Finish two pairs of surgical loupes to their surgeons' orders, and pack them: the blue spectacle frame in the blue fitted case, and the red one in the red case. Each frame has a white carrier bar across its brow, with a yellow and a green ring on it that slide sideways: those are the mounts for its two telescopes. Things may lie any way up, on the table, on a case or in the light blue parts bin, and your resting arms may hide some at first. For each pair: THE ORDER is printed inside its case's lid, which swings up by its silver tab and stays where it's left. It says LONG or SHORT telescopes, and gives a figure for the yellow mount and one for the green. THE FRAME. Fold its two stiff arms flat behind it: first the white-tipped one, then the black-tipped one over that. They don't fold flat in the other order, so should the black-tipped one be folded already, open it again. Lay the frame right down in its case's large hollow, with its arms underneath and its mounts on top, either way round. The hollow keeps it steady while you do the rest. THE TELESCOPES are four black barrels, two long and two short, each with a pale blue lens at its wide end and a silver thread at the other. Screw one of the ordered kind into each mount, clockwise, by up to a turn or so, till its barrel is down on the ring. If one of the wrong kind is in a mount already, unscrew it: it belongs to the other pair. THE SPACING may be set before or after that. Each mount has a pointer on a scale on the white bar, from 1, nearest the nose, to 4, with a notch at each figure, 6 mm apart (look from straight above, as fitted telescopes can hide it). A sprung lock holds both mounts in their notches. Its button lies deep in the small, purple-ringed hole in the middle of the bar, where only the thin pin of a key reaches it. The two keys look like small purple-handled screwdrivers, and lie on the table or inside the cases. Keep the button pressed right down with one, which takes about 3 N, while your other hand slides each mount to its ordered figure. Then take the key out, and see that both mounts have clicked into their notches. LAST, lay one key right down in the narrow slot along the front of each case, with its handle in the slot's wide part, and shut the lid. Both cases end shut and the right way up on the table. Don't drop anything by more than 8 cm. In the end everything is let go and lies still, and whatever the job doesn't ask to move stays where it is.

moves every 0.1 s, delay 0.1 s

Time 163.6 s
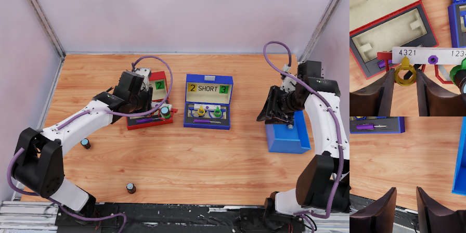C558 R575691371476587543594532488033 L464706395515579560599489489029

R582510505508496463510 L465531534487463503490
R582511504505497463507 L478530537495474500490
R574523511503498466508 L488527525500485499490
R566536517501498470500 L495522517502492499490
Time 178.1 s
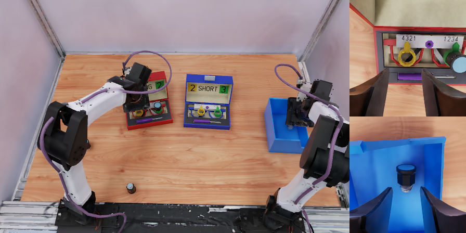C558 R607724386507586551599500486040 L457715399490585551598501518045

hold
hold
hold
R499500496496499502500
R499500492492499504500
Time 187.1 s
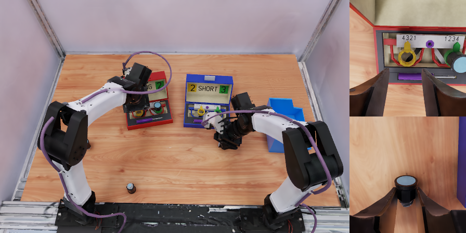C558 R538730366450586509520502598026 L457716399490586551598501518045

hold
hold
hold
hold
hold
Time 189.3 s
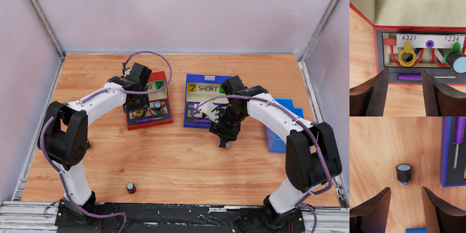C558 R535714368468595503517503598046 L457716399490586551598501518045

R507509489488505456500
R509516490491504453500
R513519491495503457500
R514517494498503463500
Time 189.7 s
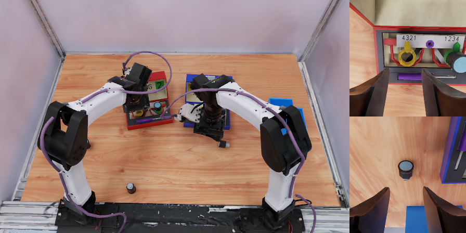C558 R531716368504600495516504599048 L457716399490586551598501518045

R513511498500504476500
R509507501502505488500
R507505502501504494500
R506505500500504495500
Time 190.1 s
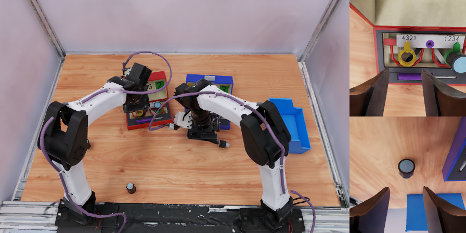C558 R532718368519598496518501598048 L457716399490586551598501518045

R506505500500503496500
R506505500500503496500
R506506500499503496500
R506506500499503496500
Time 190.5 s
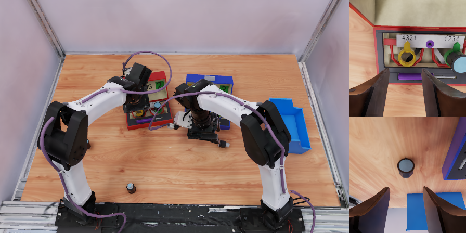C558 R532718368520598496518500598048 L457716399490586551598501518045

R505506499499502497500
R504505499499502497500
R504502499
R503501499
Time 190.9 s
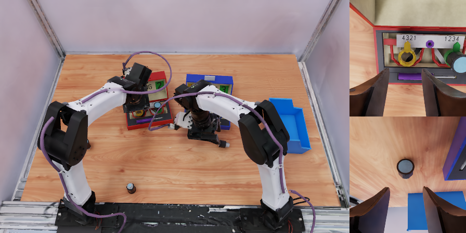C558 R532719368522597496520500598048 L457716399490586551598501518045

R502501499
R502500499
hold
hold
hold
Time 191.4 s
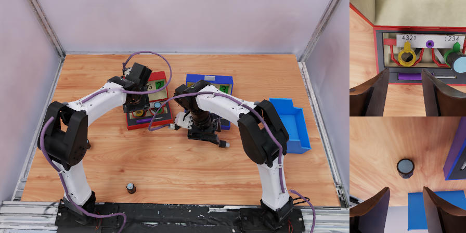C558 R533719368523597495520500598048 L457716399490586551598501518045

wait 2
R500507504502498499500
R500514508504497497500
R501520507503496496500
R503525505502496494500
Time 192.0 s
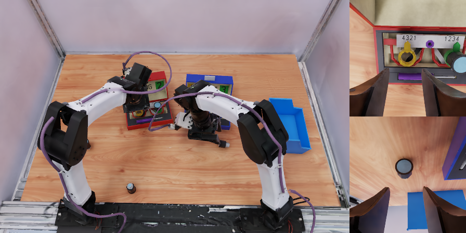C558 R533722369526597497520498598048 L457716399490586551598501518045

R504520497499497495500
R503512492497497497500
R501511495499498501500
R499514499502498503500
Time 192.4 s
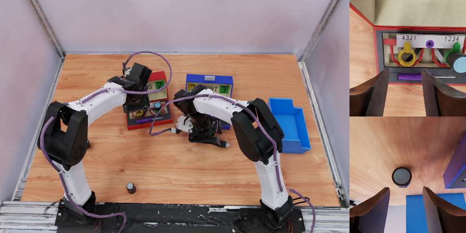C558 R535725368529596496519499598048 L457716399490586551598501518045

R499517502503498504500
R497512504504498504500
R497510505504498504500
R498509504503498503500
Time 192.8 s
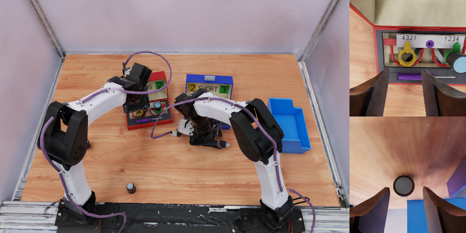C558 R535729368528596497519498598048 L457716399490586551598501518045

R500508502502498503500
R502505499500498501500
R503504497498498500500
R505504495497498498500
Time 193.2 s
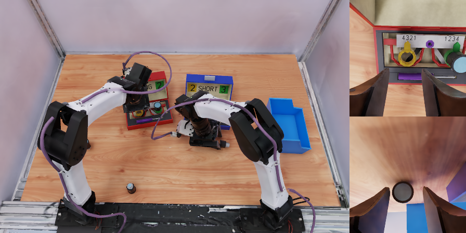C558 R535731368528596497519497598048 L457716399490586551598501518045

R505504495496498498500
R505504495496498498500
R505503495497498499500
R504502497
R503501497
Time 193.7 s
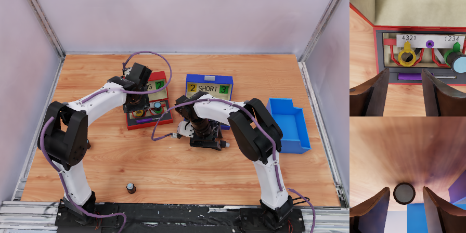C558 R536732367529596496518499598048 L457716399490586551598501518045

R503501497498499500470
R502501498499499500470
R501500499500500500478
R501500499500500500490
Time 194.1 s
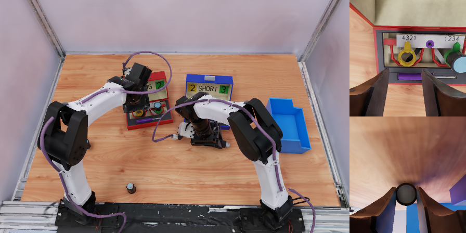C558 R536732367529595495517500599029 L457716399490586551598501518045

R500500499500501500490
R500500500500501500490
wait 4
R502486497498500499490
R505473494497500498490
R502462500491502510490
R495452511487503523490
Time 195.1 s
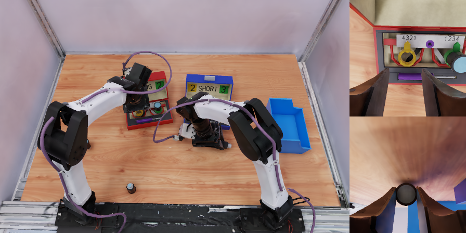C558 R538730364532594490518505598029 L457716399490586551598501518045

R490453525486504538490
R488458530486502546490
R485467531491498552490
R479472533496495556490
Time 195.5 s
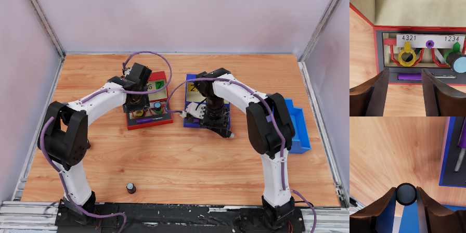C558 R540719375495597478523522595029 L457716399490586551598501518045

R475474538505493558490
R473472544513492560490
R473471545520493559490
R474468546525494558490
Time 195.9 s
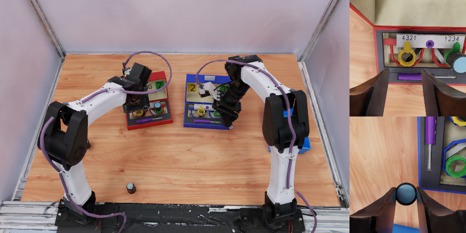C558 R539714387443581484510526596029 L457716399490586551598501518045

R475468542529495555490
R477466538532496552490
R479471533531497544490
R481472531531498537490
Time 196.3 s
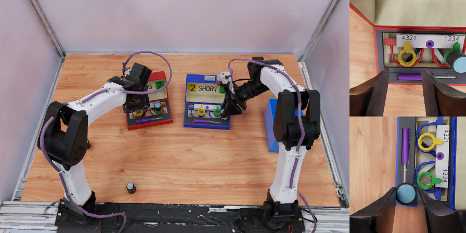C558 R537714394415553498505511599029 L457716399490586551598501518045

R484481525526497525490
R487491519520497515490
R490490512513497509490
R492489506508498507490
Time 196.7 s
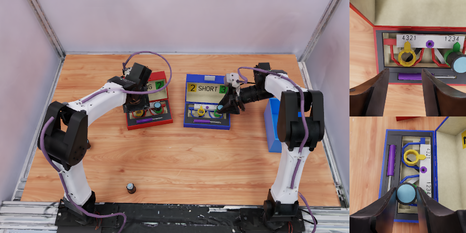C558 R535714398410543504504499600029 L457716399490586551598501518045

R492488503505498506490
R493488502505498506490
R493487503505498506490
R493487503505498506490
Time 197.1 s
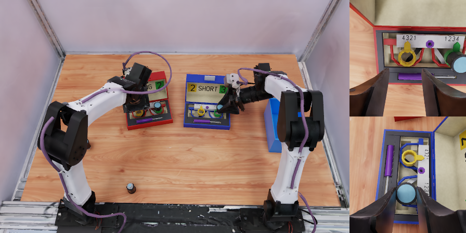C558 R535714398409542504504499600029 L457716399490586551598501518045

R493487503505498506490
R493487503505498506490
R494489503505498505490
R495491502504498503490
R497493502503499502490
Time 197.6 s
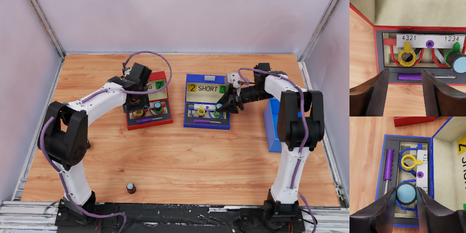C558 R534713398408538504503496600029 L457716399490586551598501518045

R498495501
R500496502
R500497501
hold
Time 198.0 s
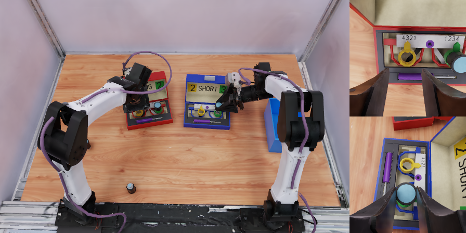C558 R534712399407537504503495600029 L457716399490586551598501518045

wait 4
R501505499498500499490
R501509499496500499490
R501510499496500499490
R501509498496500499490
R501509499497500499490
R501512499496500499490
R501515499495500499490
R501516500495500499490
R501519500494500499490
R500522500493500499490
